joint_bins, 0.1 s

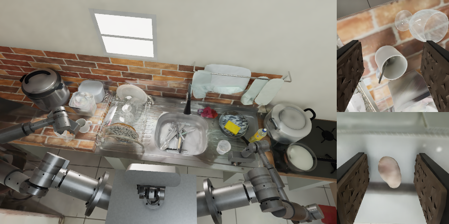R joints 86 -66 -90 -97 47 86 15, 289 -517 16, 0 -1 -100, -1 -100 1, 34. L joints 75 32 -71 -132 -62 100 140, 322 546 316, 13 32 -94, 32 88 34, 43. Camera -124 -40 1328, 51 1 -86, 6 -100 3

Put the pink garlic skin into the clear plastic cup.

128 128 127 129 128 127 128 112 128 128 128 128 128 128 128 144
